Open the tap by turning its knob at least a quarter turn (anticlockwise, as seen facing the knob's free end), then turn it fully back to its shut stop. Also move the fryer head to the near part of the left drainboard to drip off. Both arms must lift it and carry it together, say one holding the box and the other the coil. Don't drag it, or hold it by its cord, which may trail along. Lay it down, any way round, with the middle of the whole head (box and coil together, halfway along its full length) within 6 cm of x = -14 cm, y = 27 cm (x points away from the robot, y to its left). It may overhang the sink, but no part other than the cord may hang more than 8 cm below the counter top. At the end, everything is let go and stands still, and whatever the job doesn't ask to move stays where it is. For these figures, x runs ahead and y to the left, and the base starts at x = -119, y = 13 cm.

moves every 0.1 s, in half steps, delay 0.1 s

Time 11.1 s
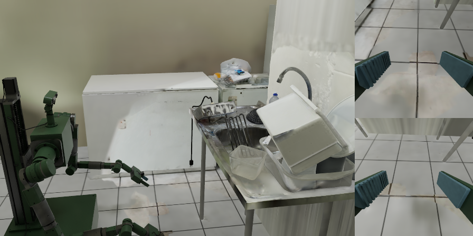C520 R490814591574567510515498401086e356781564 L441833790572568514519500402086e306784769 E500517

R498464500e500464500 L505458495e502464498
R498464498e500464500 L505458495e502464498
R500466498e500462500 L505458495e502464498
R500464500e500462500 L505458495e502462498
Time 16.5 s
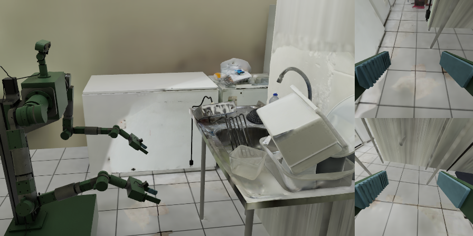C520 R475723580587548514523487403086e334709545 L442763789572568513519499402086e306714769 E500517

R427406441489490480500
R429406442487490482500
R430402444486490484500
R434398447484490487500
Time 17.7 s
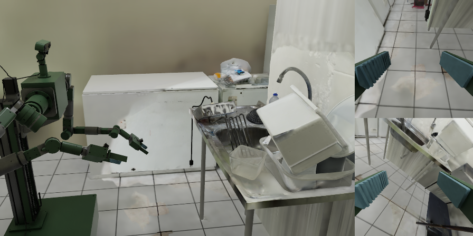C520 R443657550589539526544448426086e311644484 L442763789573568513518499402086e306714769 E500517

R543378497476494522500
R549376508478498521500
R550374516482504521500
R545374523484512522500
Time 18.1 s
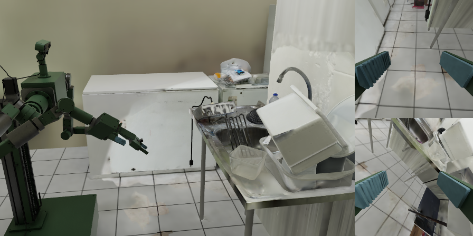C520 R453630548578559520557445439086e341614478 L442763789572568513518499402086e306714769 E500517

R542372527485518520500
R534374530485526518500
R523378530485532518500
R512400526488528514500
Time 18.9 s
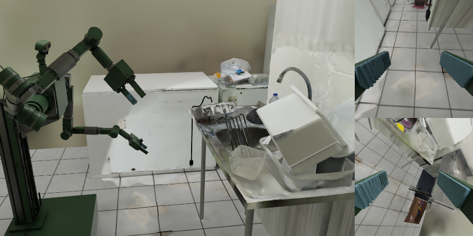C520 R462591556565575488548447430086e375567499 L442763789572568513519499402086e306714769 E500517

hold
B504497503
B508494505
B511491508
B514489509
B515489510
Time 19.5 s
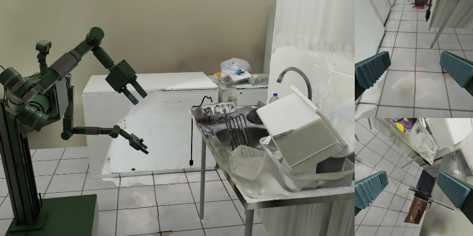C520 R464591556565575488548447430086e377567499 L442763789572568514519499402086e306714768 E500517

B515489511
B516488511
B515488511
B516488511
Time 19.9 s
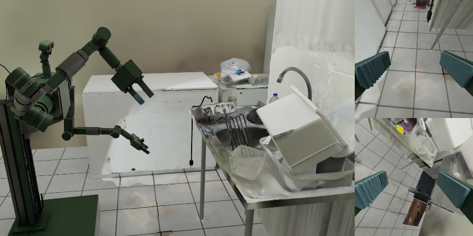C520 R471591557565575489550447431086e385567498 L444763790572568515521499402086e309714766 E500517

B515488511
B515488511
B515488511
B515488511
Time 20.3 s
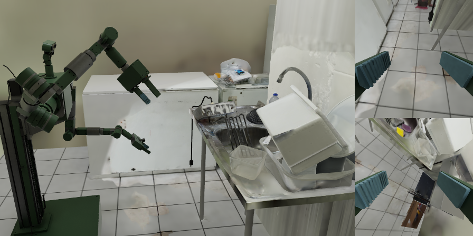C520 R477591558565575491551447432086e393567498 L446763790572568517523499403086e311714764 E500517

B516489511
B516489511
B516489511
B515488511
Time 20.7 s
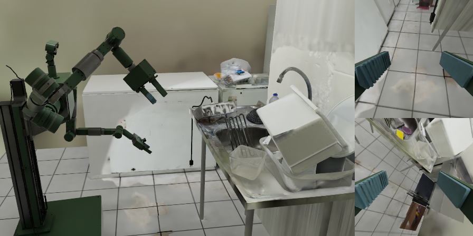C520 R484591560566575492552447433086e400567497 L448763791571568518525499403086e313714762 E500517

B515488511
B515488511
B515488511
B515488511
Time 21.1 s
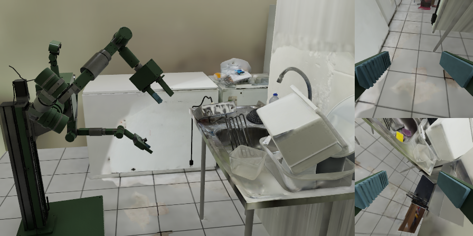C520 R490591561566575493554447434086e408567497 L449763792571568520527499404086e316714760 E500517

B515488511
B515488511
B515489511
B515489511
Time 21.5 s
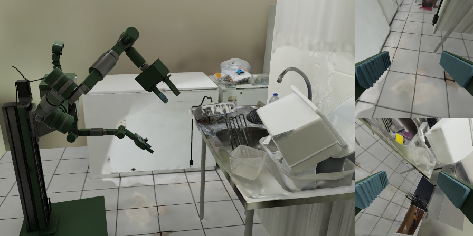C520 R496591563566575494555447435086e415567497 L451763793571568521529499404086e318714758 E500517

B515489511
B515488511
B515488511
B516488511
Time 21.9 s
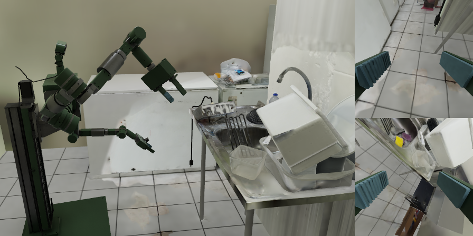C520 R503591565566575496556447437086e424567498 L452763794570568523531499405086e320714756 E500517

B516488511
B516488511
B515488512
B515488511
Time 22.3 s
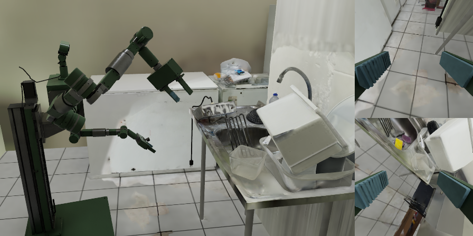C520 R509591567566575497558447438086e431567498 L454763795570568524533499406086e323714754 E500517

B515489511
B515489511
B515489511
B515488511
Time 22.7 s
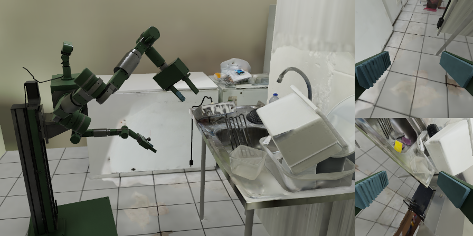C520 R515591569566575499559447439086e438567498 L455763795569568525535499406086e325714753 E500517

B515488511
B515488511
B515488511
B515488511
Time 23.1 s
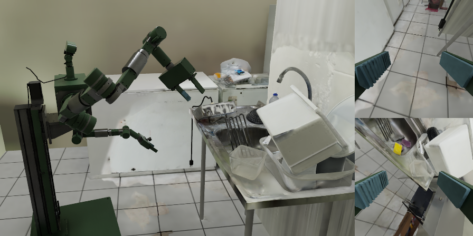C520 R521591571566575500560447440086e446567499 L457763796569568527537499407086e327714751 E500517

B515488511
B515488511
B515488511
B515488511
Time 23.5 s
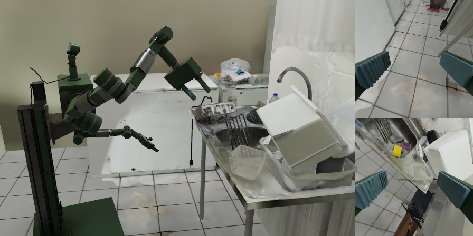C520 R528591574566575501561447442086e454567500 L459763797568568528539499408086e330714749 E500517

B515488511
B515489512
B515489511
B515489511
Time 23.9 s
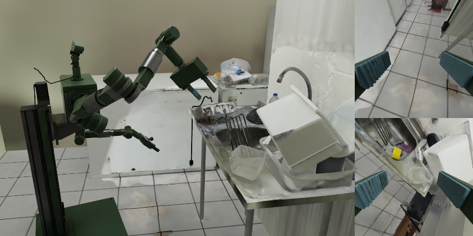C520 R533591576566575503563447443086e461567501 L460763798567568530541499409086e332714748 E500517

B515488511
B515488511
B515488511
B516488511
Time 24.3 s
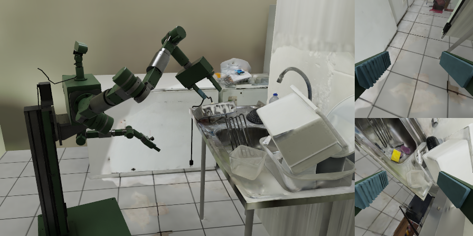C520 R540591579566575504564447444086e470567502 L461763800567568531543499410086e335714746 E500517

B516488511
B515488511
B515488511
B515488511
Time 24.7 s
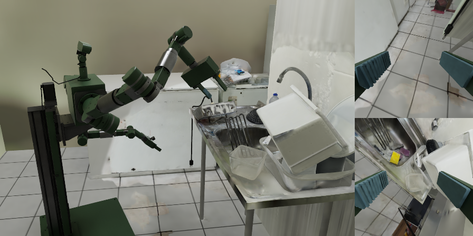C520 R546591582566575506565447446086e477567504 L463763801566568533545499411086e338714744 E500517

B515488511
B515488511
B515488511
B515488511
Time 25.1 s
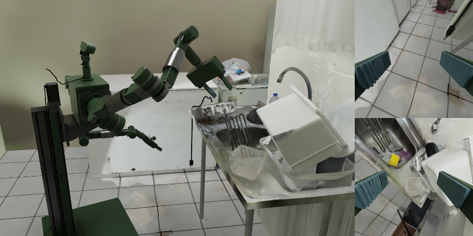C520 R552591585566575507566447447086e485567505 L464763802565568534547499412086e340714743 E500517

B515489511
B515489511
B515488511
B515488511
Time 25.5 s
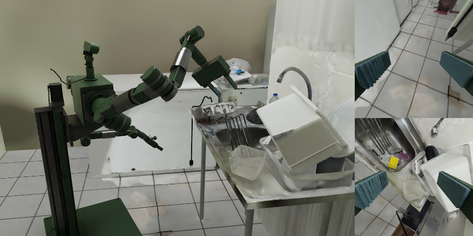C520 R558591588566575508567447448086e493567507 L466763803565568535548499413086e343714742 E500517

B515488511
B515488511
B515488511
B515488511
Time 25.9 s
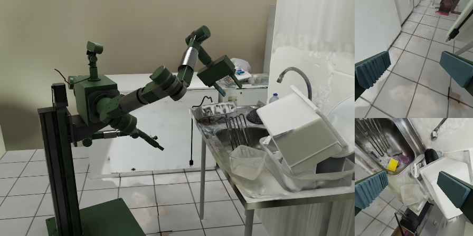C520 R564591591565575510568447450086e500567509 L467763804564568537550499414086e346714740 E500517

B515488511
B515488511
B515488511
B515488512
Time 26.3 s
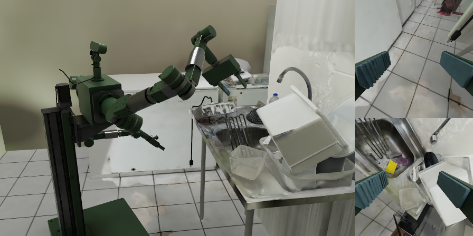C520 R569591594565575511569447451086e508567511 L469763806563568538552499415086e348714739 E500517

B515488512
B515489511
B515489511
B515489511
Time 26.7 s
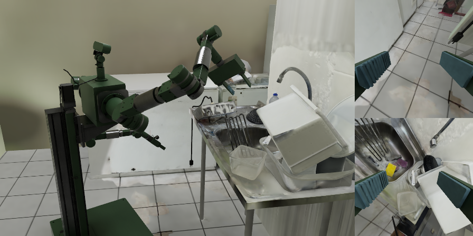C520 R575591597565575512570447452086e514567513 L470763807562568539554499416086e351714738 E500517

B515488511
B515488511
B515488511
B515488511
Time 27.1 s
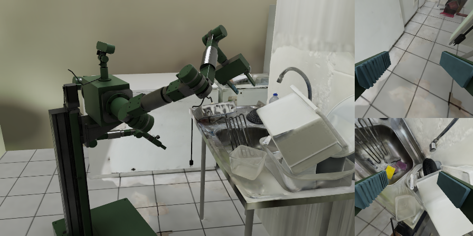C520 R581591601565575514571447454086e522567515 L471763808562568541556499417086e354714737 E500517

B515488511
B515488511
B515488511
B515488511
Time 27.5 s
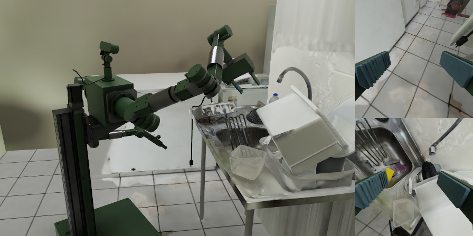C520 R586591605564575515572447455086e529567517 L472763809561568542557499418086e356714736 E500517

B515488511
B515488511
B515488511
B515488511
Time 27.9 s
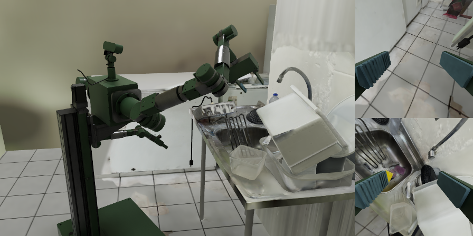C520 R592591609564575516573447457086e537567520 L474763811560568543559499419086e359714735 E500517

B514488511
B514488511
B510491508
B507494505
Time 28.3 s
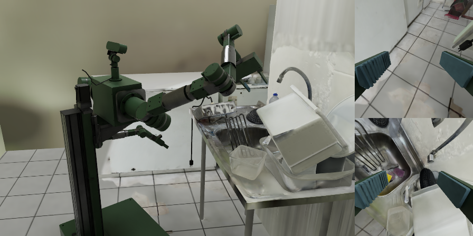C520 R597591613564575518574447459086e544567523 L475763812559568544561499420086e362714734 E500517

hold
hold
hold
hold
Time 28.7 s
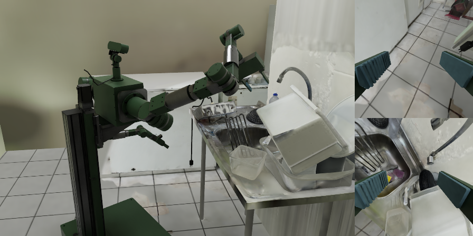C520 R599591614564575518574447459086e546567524 L475763813559568545561499421086e363714733 E500517

E351572
E351572
E393530
E463502
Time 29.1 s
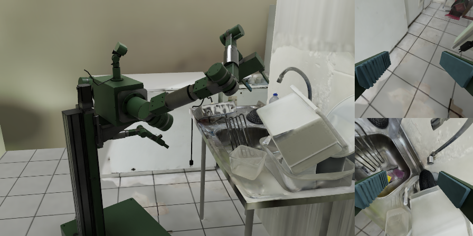C520 R599591614564575518574447459086e546567524 L475763813559568545561499421086e363714733 E477531

hold
hold
hold
R526508499501500506480
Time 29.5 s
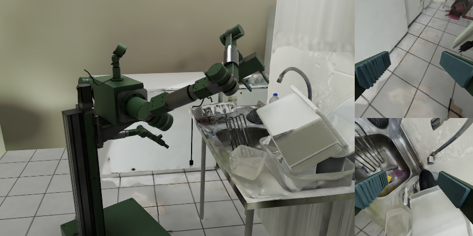C520 R599591614564575518574447459086e546567524 L475763813559568545561499421086e363714733 E470531

R553520496505502511480
R585534494510504517492
R605544494514504522500
R616550491515506524500
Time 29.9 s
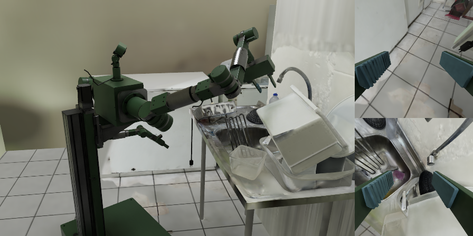C520 R612595613557579522578456455068e549571525 L475763813559568545561499421086e363714733 E470531

R620550492515506526500
R620554494517506528500
R617556497519506530500
R604560502513504524500
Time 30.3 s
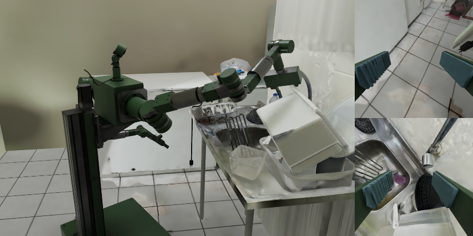C520 R638606611542586529583478448067e557576532 L475763813559568545561499421086e363714733 E470531

R593564511508504515500
R563558515503502508500
R534550516
R518538516
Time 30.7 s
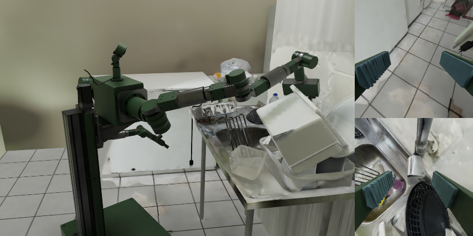C520 R654618612534588533583489446067e564580545 L475763813559568545561499421086e363714733 E470531

R513532514
R511530511
R511530511
R505516507
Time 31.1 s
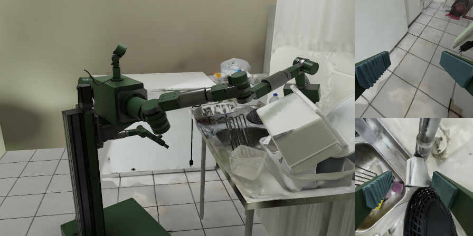C520 R657624615534588533583489446067e566583547 L475763813559568545561499421086e363714733 E470531

R502504502
hold
hold
R508502497500500498460
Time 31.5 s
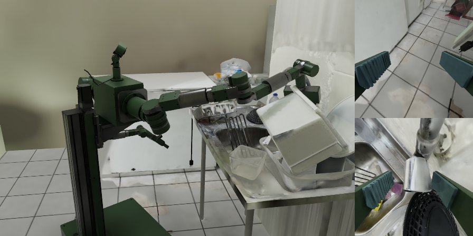C520 R658627616533588533583489446067e566584548 L475763813559568545561499421086e363714733 E470531

R515504496502500498460
R510504497500500500460
R502502500500500502461
R500500500500500500461
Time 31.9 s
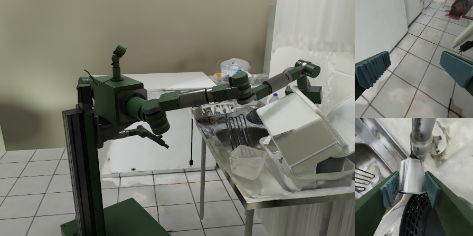C520 R659627615534588534584488446040e566584548 L475763813559568545561499421086e363714733 E470531

R500500500500500500461
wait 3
R502500498491500487490
R502498498483498474490
R502498496480498467490
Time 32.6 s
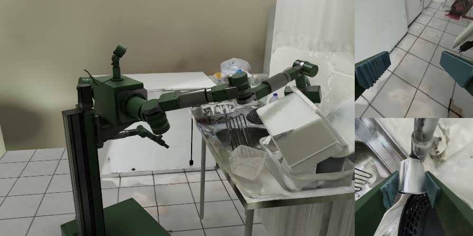C520 R660627615539587531583481448040e565583546 L475763813559568545561499421086e363714733 E470531

R504498496480498467490
R504496496480498467490
R505496494480498467490
R505496494480498467490
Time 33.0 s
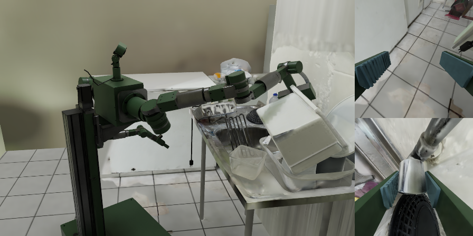C520 R660626615557580520577457454040e563581540 L475763813559568545561499421086e363714733 E470531

R502496496480498467490
R502496498480498467490
R504496496480498467490
R504496496479498469490
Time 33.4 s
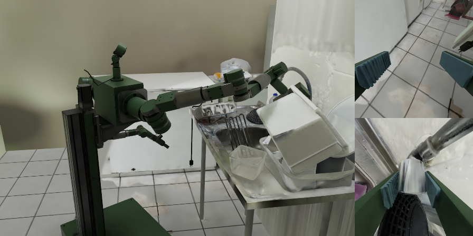C520 R661626615576564509563430465040e561578538 L475763813559568545561499421086e363714733 E470531

R502496498477498469490
R502496498478498467490
R502496498478496467490
R502496500478496467490
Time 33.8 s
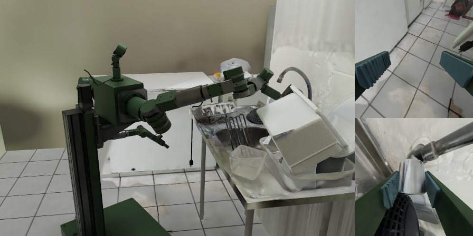C520 R661626614589546501545413478040e561576540 L475763813559568545561499421086e363714733 E470531

R502496500478496467490
R502496500478496467490
R502496500478496467490
R502496500478496467490
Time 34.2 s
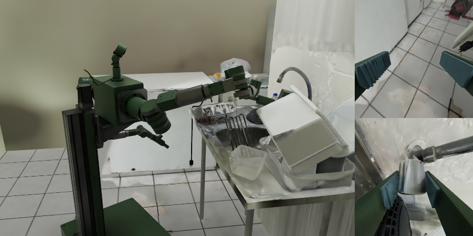C520 R661625614597523498523403493040e562577543 L475763813559568545561499421086e363714733 E470531

R502496500477498469490
R500496500475498469490
R500496502476496467490
R500496502476496467490
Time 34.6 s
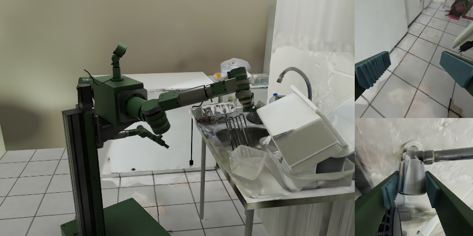C520 R661624614600503498503400506039e565579548 L475763813559568545561499421086e363714733 E470531

R500496502476498467490
R500498500484498482490
R500500500494500495490
hold
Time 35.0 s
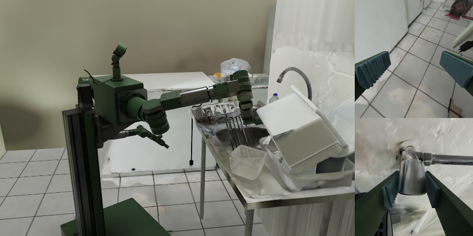C520 R661624614598482501482403519039e568583554 L475763813559568545561499421086e363714733 E470531

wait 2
R502500498506502515490
R502502498515502528490
R500502500520502533490
R500500500522504533490
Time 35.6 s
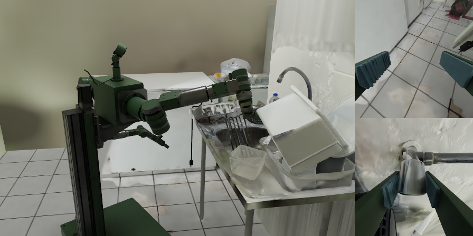C520 R661624614600495499495401512039e566581550 L475763813559568545561499421086e363714733 E470531

R500500498522504533490
R500500500522502533490
R500500500522502533490
R500500498522504533490
